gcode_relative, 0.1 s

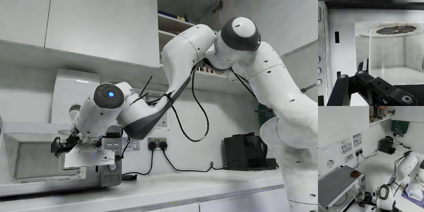R 375 607 136, 91 21 -36, -22 97 0, 84. Camera -349 605 119, 88 -40 26, -40 -91 -4

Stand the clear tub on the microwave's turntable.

G91 G1 X11.2 Y8.1 Z-0.2 A0.0 B-0.1 C0.5 S43.3
